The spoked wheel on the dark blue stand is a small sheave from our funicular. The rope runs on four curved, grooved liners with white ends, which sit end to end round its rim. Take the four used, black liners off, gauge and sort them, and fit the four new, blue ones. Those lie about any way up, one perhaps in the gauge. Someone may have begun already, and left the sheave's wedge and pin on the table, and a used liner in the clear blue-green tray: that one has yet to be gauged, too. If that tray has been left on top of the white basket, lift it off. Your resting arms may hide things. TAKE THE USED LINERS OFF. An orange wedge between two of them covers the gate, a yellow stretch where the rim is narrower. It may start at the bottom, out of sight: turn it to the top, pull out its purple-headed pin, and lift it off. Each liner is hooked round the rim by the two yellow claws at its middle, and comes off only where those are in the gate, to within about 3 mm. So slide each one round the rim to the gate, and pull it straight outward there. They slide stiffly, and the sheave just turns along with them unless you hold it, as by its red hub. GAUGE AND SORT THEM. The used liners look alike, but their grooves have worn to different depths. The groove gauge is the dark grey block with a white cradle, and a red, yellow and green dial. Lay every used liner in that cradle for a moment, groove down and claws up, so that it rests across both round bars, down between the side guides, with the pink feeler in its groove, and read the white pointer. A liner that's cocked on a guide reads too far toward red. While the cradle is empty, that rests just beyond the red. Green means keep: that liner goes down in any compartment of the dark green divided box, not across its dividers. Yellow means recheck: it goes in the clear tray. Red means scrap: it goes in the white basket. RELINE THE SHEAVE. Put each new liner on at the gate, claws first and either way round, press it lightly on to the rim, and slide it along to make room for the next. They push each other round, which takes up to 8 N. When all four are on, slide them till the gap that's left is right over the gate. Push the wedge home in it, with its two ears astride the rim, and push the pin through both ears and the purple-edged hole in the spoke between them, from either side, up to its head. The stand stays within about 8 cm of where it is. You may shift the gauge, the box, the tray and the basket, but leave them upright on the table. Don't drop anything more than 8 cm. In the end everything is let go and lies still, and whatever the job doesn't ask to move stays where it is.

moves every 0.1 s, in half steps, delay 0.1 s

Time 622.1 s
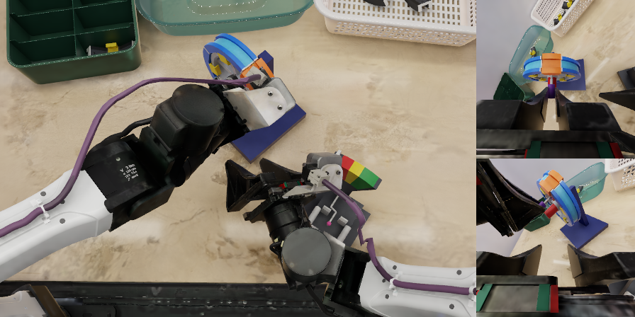C571 R504674316472508596583552520060 L499661337548546575557549434014

L517502514
L514502515
L513500514
L513500514
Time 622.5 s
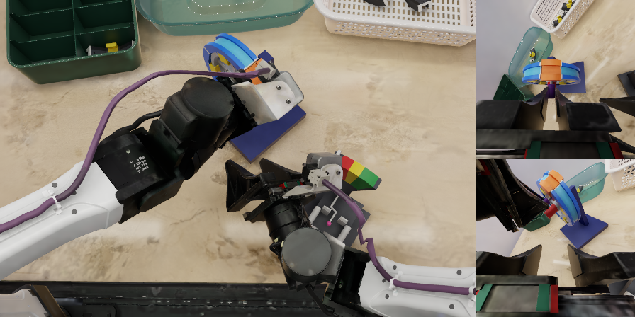C571 R504674316472508596583552520060 L501662339548546575557549434014

L513500514
L511500513
L507500508
L507500508
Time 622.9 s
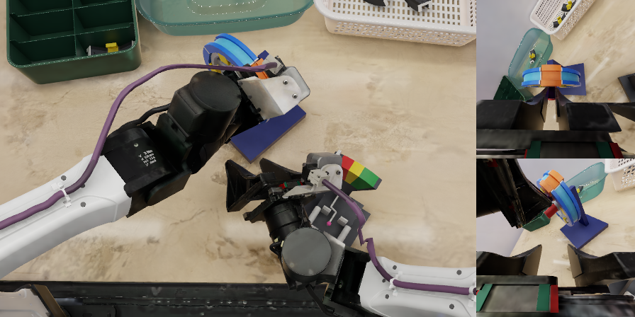C571 R504674316472508596583552520060 L503662340548546575556549433014

L507500508
L507500508
L507500508
L507500508
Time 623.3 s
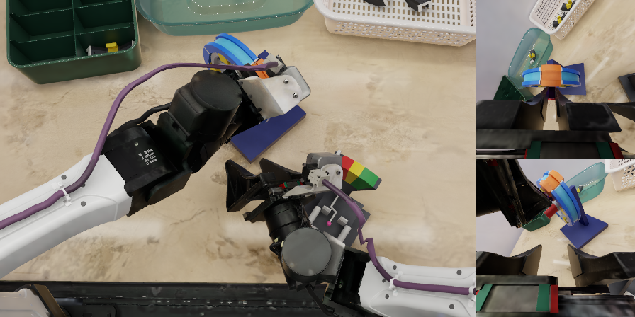C571 R504674316472508596583552520060 L503662340548547574556549433014

L507500508
L507500508
L507500508
L507500508
L507500508
L507500508
L507500508
L507500508
L507500508
L505500507
L502500504
L494502494
L486502485
L474504473500500500490
L461504464
L453504454
L449506452
L449508452
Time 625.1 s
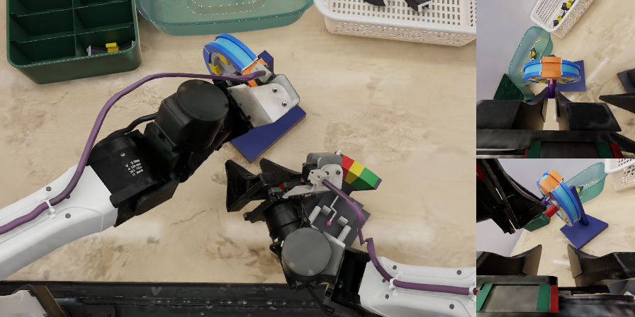C571 R504674316472508596583552520060 L499661337548546575556549433014

L450512455497498505490
L461518464496498507490
L464522466496500507490
L465528464495500509490
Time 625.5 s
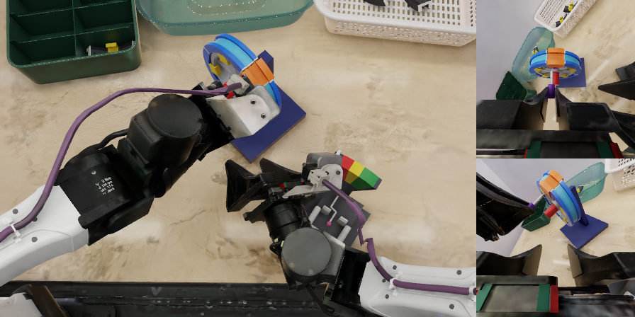C571 R504674316472508596583552520060 L494658333550543576558549435014

L469530466495500509490
L480526479496500507490
L487526490497500505490
L490532494497500505490
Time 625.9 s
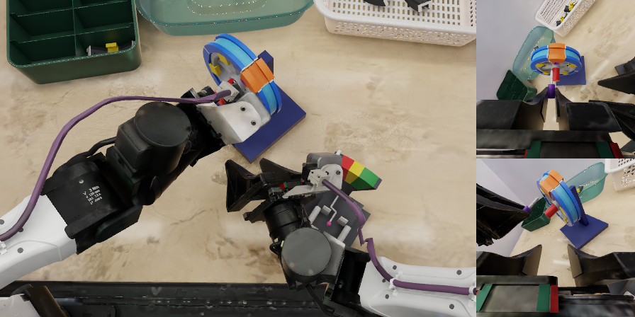C571 R504674316472508596583552520060 L492657331550542576558549435014

L492538498496500507490
L496540500496500507490
L498540503494500506490
L496540502494500506490
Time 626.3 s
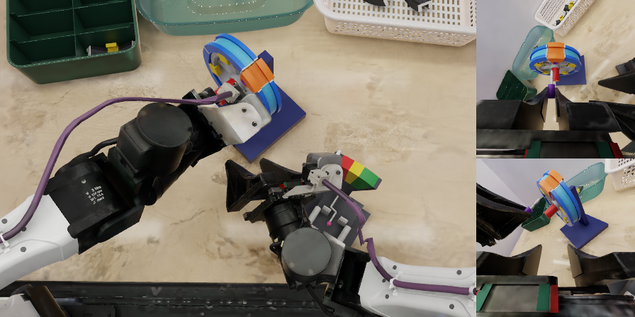C571 R504674316472508596583552520060 L492659332550542576558549435014

L493536500494500506490
L492530498497500505490
L493528496497500505490
L494528494495500504490
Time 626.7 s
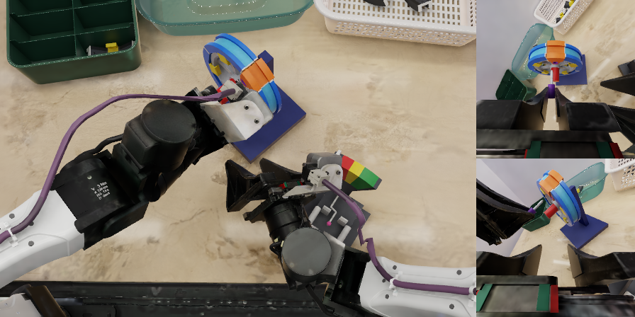C571 R504674316472508596583552520060 L492660333549543576558549435014

L492530493494500506490
L492528493494500506490
L492528493495500504490
L492526493495500504490
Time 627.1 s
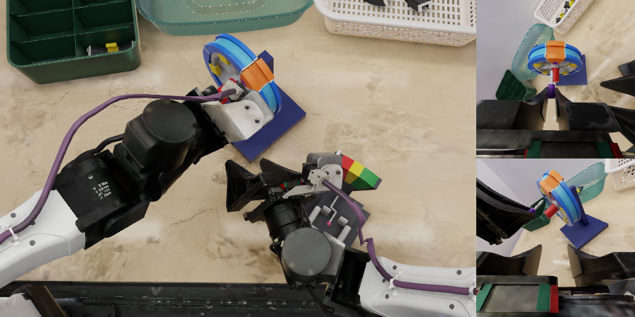C571 R504674316472508596583552520060 L492661333549543576557549435014

L492522493
L497508498
hold
hold
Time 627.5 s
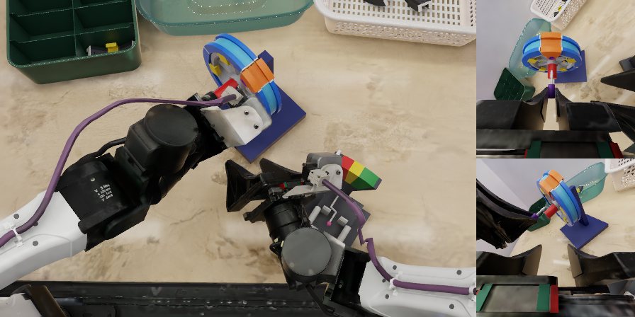C571 R504674316472508596583552520060 L491664332548546575556550434014

hold
L501498498
L504498498
L508494498
L512492500
L518488501
L523484504
L523478504
L521472503
L516474500
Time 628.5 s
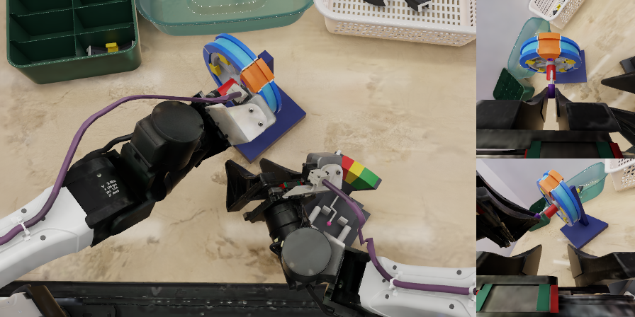C571 R504674316472508596583552520060 L493665333547547575556549433014

L513480498
L511482497
L511482497
L511482497
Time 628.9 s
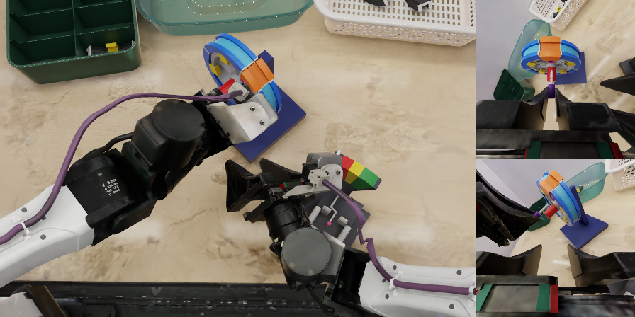C571 R504674316472508596583552520060 L493664333548546575556549433014

L508484498
L503492499
hold
hold
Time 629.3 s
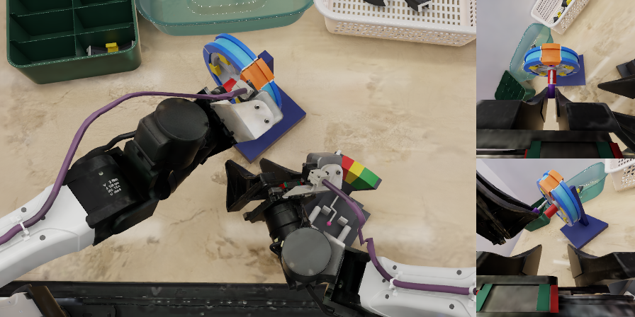C571 R504674316472508596583552520060 L495661333548545575556549434014

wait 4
L502498501
L502498504
L505496507
L507496511
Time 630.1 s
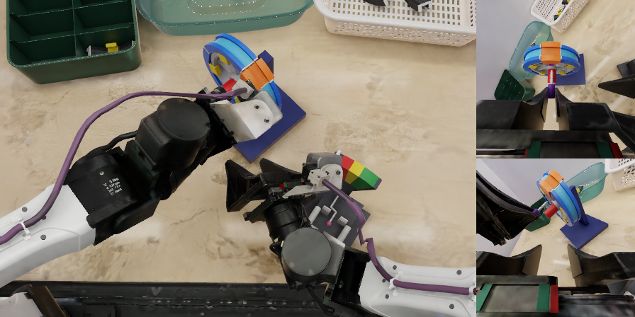C571 R504674316472508596583552520060 L494662333547546575557549434014

L509498512
L506498513
L504500509
L502498508
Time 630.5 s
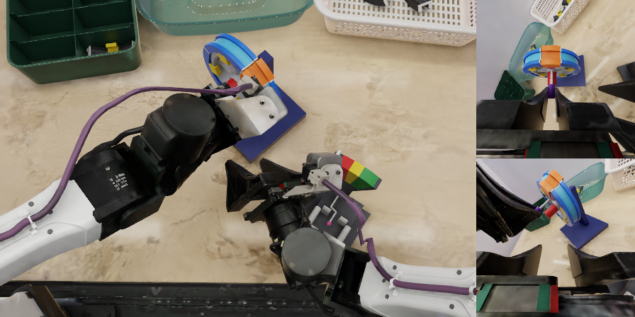C571 R504674316472508596583552520060 L496662334547546575557549434014

L501498505
L500498504
L500498504
L500496504
L501496503
L501496503
L501496503
L501496503
L500496504
L500496504
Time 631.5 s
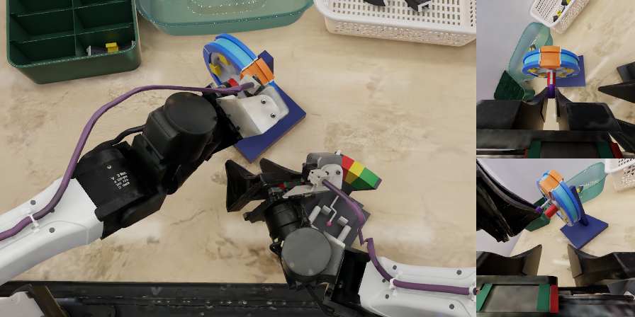C571 R504674316472508596583552520060 L496662334548547575556549434014

L501496503
hold
hold
hold
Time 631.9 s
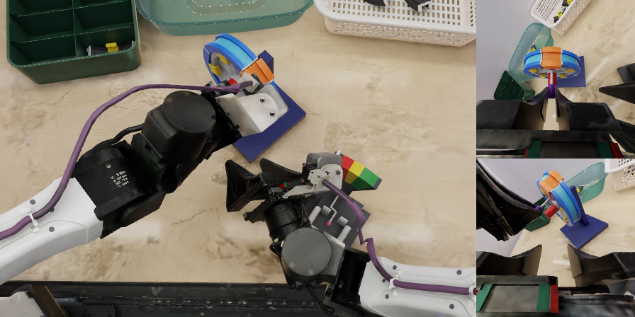C571 R504674316471508596583552520060 L496662335548546575557549434014

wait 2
L502500501
L505500503
L508500507
L509502508
L511502509
L508504507
